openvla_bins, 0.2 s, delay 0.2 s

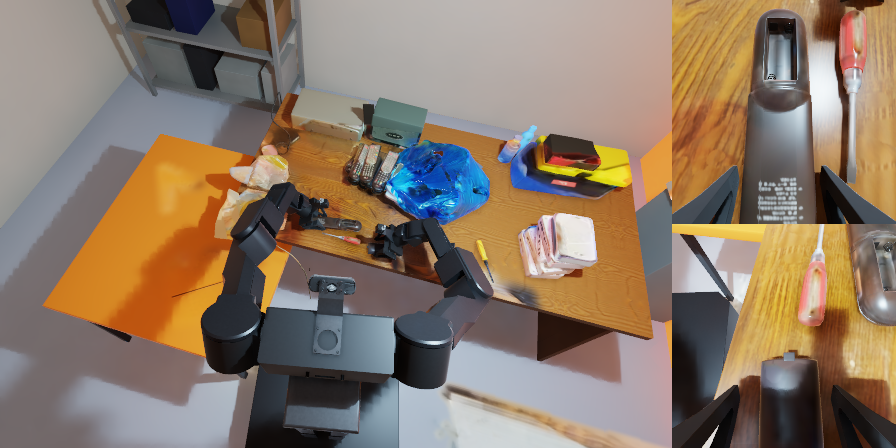R 150 84 1415, -70 33 64, 9 -84 53, 66. L -48 -8 1476, 66 44 61, -10 86 -51, 57. Camera 1285, 2 -50 -86

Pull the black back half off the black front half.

116 116 133 129 122 132 171 131 127 126 127 129 128 160
